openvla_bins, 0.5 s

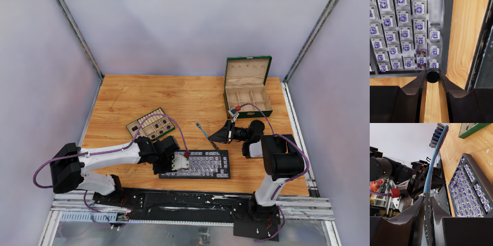R 116 63 895, -98 -16 11, 7 21 98, 9. L -92 214 912, 33 50 80, 0 85 -53, 15. Camera 954, -3 -51 -86

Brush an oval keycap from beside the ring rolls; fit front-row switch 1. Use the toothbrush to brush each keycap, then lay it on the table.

128 128 128 128 128 128 0 126 134 135 124 121 133 0
